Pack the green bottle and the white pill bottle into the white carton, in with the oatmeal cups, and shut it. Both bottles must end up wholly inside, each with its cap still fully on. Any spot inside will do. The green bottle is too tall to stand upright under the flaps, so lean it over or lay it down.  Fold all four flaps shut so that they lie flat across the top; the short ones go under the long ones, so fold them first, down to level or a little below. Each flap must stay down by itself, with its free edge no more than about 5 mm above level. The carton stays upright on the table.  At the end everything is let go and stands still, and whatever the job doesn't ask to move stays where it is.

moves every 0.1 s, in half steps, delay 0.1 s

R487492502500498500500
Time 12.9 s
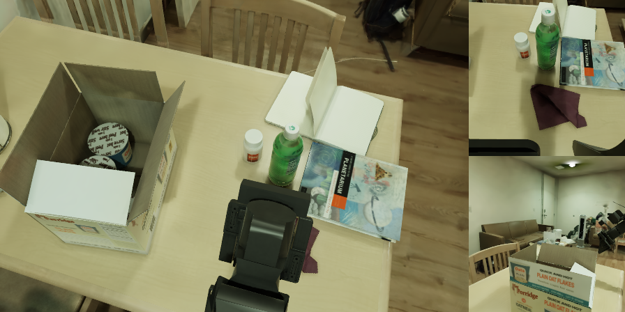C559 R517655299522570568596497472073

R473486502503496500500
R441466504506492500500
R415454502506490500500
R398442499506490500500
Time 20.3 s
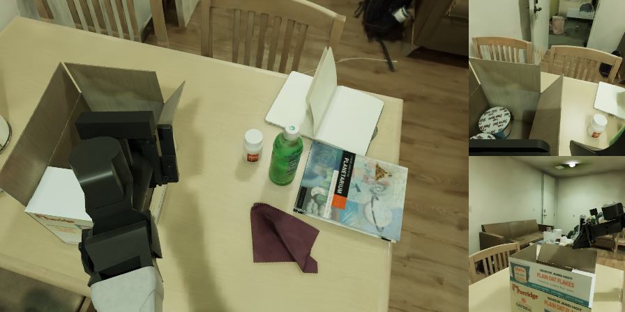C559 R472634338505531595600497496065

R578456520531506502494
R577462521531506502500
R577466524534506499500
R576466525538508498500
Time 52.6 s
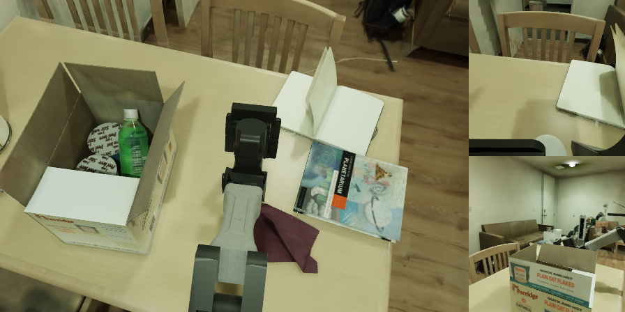C559 R517688380515537592599499484069

hold
hold
R499494501
R499494501
R499494501501500501460
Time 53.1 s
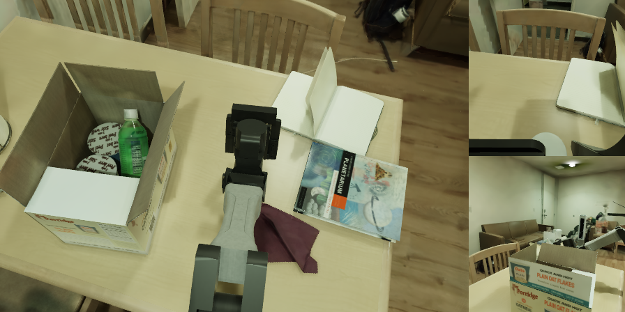C559 R517689380515538591599499484069

R501496501501500501460
R499494501501500501460
R499496501501502501460
R500496500501502501461
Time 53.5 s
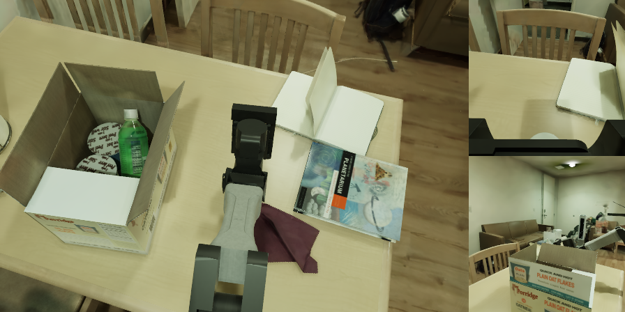C559 R517689380515538591599499485040

R501496501501502501461
R500484500
R501472501
R500438500
R500406500
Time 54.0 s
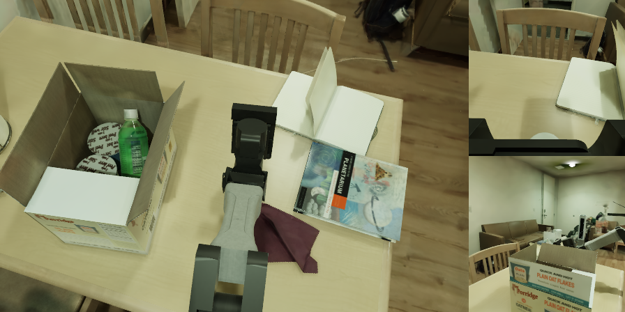C559 R517689380515539591599499485040

R498366493
R497334486507500498490
R495352485508500500490
R487334476513498498490
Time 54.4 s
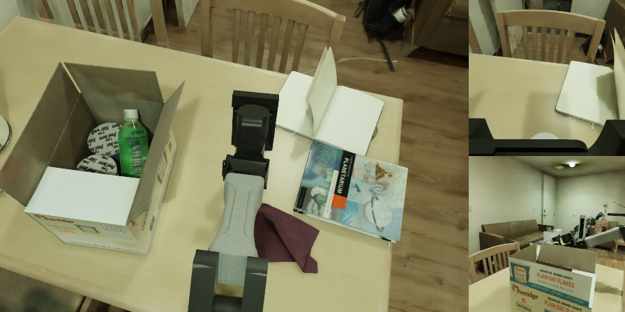C559 R517677380515542590599499485040

R475330468513494498490
R458330454513490498490
R461358463513490498490
R454354459516488498490
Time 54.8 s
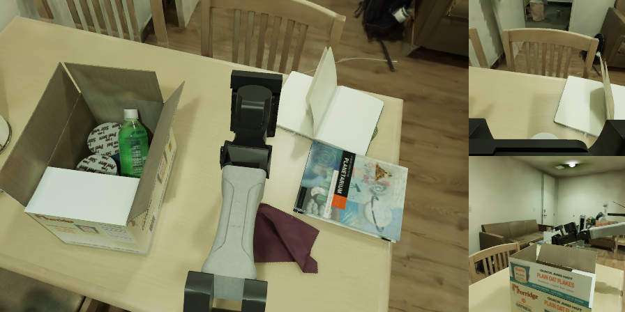C559 R516660376514539591599499485040

R438350457517484497490
R424342449517480497490
R433362458517482497490
R434348453520482497490
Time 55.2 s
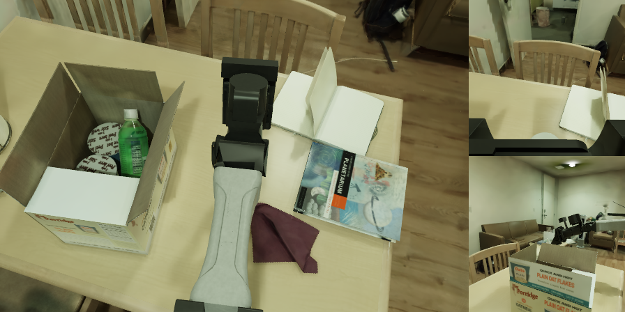C559 R510648373510536593599500490040

R435344449520482497490
R428338442518480495490
R440366450517482497490
R432362446517480497490
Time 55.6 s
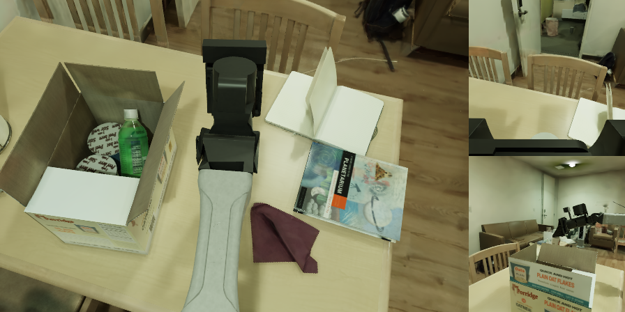C559 R502629369502530595600500498040

R417376445514476497490
R393380444514470497490
R376406450513468498490
R375430455510466498490
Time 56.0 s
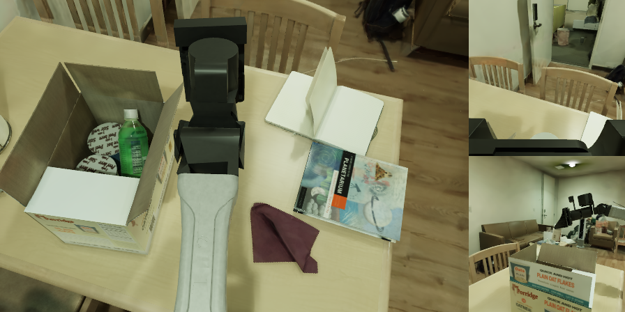C559 R489617365492525596600500508040

R385448461507468498490
R397460468507472498490
R400464474510472498490
R398474480508472500490
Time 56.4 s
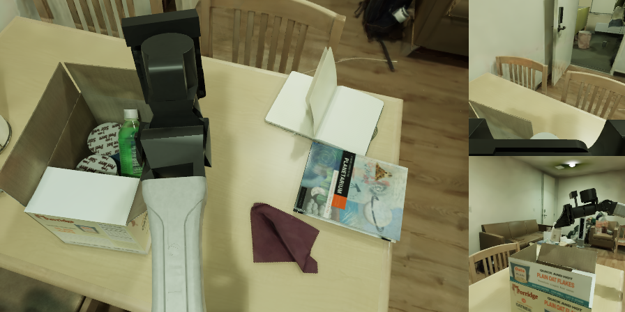C559 R473615363478525594597500522040

R394480484508472500490
R392484488508472500490
R392488494508472500490
R397494498508472500490
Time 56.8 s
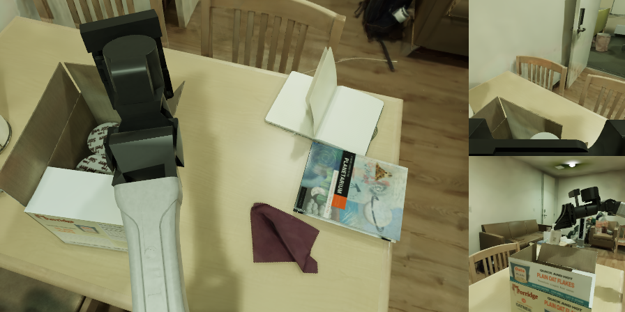C559 R457614360466524591594501535040

R405498501507474501490
R418496499507476501490
R435488499508482500490
R445482497508484500490
